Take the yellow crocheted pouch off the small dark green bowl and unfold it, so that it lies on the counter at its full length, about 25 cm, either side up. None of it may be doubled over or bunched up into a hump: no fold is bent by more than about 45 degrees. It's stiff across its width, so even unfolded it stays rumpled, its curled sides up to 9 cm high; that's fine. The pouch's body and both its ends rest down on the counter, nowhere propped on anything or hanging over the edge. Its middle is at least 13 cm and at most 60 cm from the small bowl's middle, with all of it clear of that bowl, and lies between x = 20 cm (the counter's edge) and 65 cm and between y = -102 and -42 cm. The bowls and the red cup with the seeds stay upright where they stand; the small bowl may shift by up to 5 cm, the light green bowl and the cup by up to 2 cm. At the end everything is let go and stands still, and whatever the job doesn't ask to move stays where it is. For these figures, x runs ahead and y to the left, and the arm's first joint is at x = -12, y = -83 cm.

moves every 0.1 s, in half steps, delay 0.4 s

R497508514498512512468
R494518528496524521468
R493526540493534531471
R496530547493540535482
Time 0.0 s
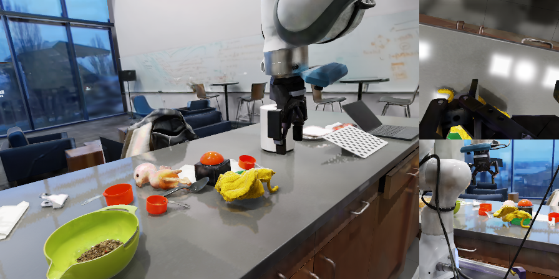C515 R543547390508600505435509425088e617457299

R496532552493542535492
R496530552493544535500
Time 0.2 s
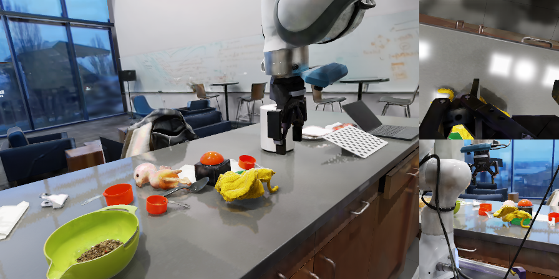C515 R543547390506600505433508426080e617457299

R495530550493544535500
R495530550493544535500
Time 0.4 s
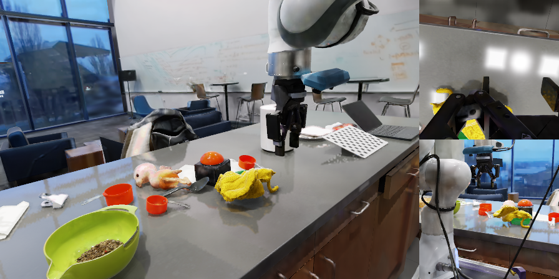C515 R542549393499600503428501431060e618456300

R495530550493544535500
R496530552493544535500
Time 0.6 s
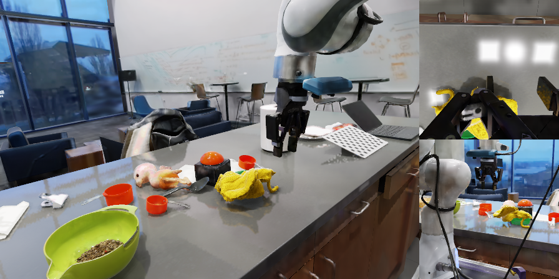C515 R541551397490599502421493439057e617456301

R497528551491544536500
R495528550491542536500
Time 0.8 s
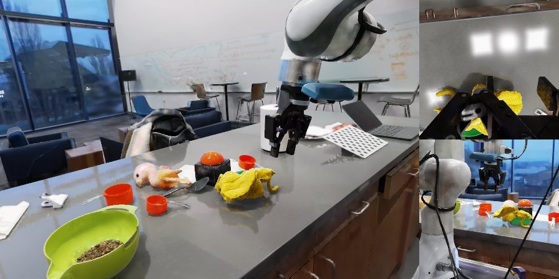C515 R541553400481598501417484447057e617455303

R492528549493540535500
R490530550494538537500
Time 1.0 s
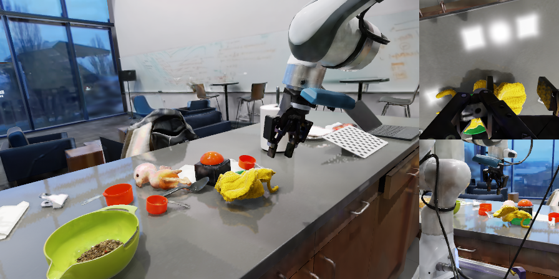C515 R540555404472596502413475457057e617455305

R490530550495538535500
R492530549495536535500
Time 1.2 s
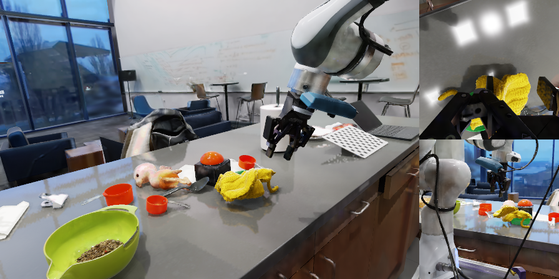C515 R540557407465594504412469465057e617454306

R494530548496534532500
R496526543497530529500
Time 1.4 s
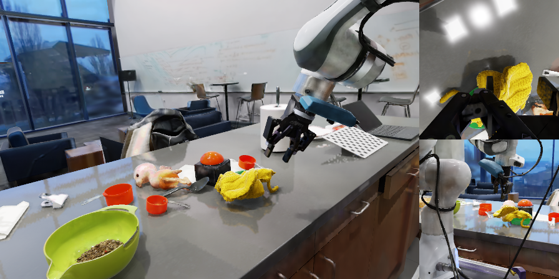C515 R539559411455589507412457479057e617453310

R498522536497524523500
R499514524500516515500e502500536
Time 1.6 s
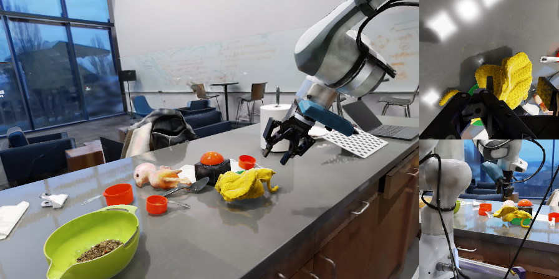C515 R538561415448585510415449489057e618453314

R498508522501512513500
R497506525501512513500
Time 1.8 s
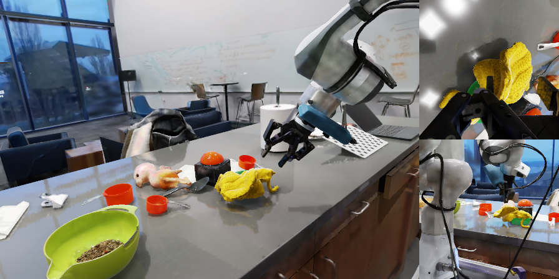C515 R538563418442580514419441498057e619453319

R499506529501514513500
R498506531501514513500
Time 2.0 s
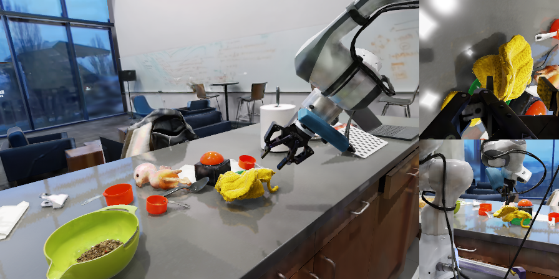C515 R538565420439577516422437503057e620453322

R499506533501514513500
R500504530502510510500
